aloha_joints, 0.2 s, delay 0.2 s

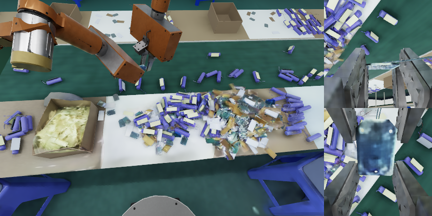R joints 39 78 -7 -60 119 78 -63, 670 -1 237, -18 25 -95, 82 57 0, 23. L joints -23 67 -17 -111 -62 78 131, 649 30 242, 33 -46 -83, 82 58 1, 23. Base. Head -6 62. Camera 296 -5 624, 47 -8 -88, -9 -99 4
[-0.394, 1.165, -0.298, -1.934, -1.087, 1.360, 2.293, 0.28, 0.677, 1.356, -0.123, -1.041, 2.076, 1.355, -1.106, 0.27, 0.000, 0.000, 0.000, -0.106, 1.080]

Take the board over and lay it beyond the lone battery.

[-0.394, 1.165, -0.298, -1.933, -1.089, 1.360, 2.293, 0.20, 0.677, 1.357, -0.123, -1.041, 2.077, 1.355, -1.105, 0.43, 0.000, 0.000, 0.000, -0.104, 1.078]
